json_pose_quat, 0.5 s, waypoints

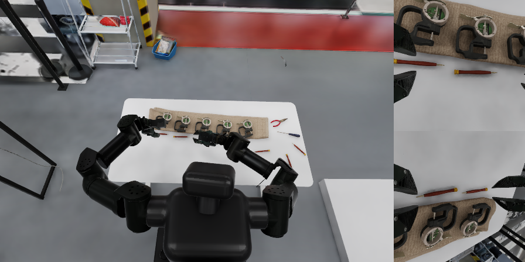R 525 53 69, 43 66 -62, 88 -17 44, 19. L 548 274 75, 31 -28 -91, -95 -5 -31, 26. Camera -153 37 1304, 50 0 -86, 2 -100 1
{"right": {"position": [0.525, 0.053, 0.069], "rotation": [0.087, -0.635, -0.636, -0.429], "gripper": 0.019}, "left": {"position": [0.548, 0.274, 0.075], "rotation": [0.013, -0.692, 0.690, -0.212], "gripper": 0.026}}

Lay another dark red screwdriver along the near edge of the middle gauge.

{"right": {"position": [0.509, -0.015, 0.068], "rotation": [0.082, -0.688, -0.585, -0.422], "gripper": 0.028}, "left": {"position": [0.531, 0.278, 0.082], "rotation": [-0.005, -0.706, 0.676, -0.209], "gripper": 0.096}}
